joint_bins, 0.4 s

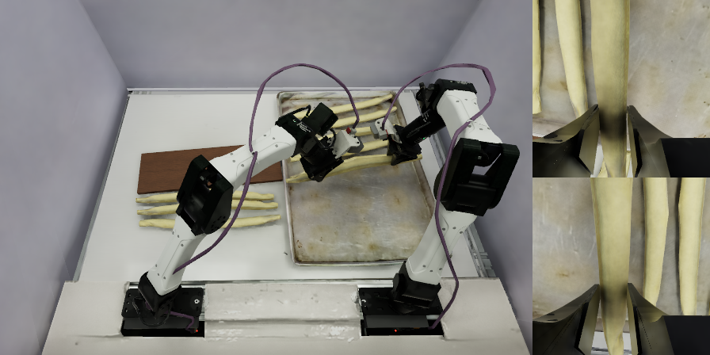R joints -12 120 106 -87 -28 -113, 380 -331 119, -6 49 -87, 99 14 1, 28. L joints -48 132 121 -49 17 21, 336 -117 108, 10 -55 -83, -96 -27 6, 27. Camera -109 45 859, 50 -1 -87, -1 -100 1

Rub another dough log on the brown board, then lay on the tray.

123 131 124 133 132 123 63 124 138 128 137 126 124 60
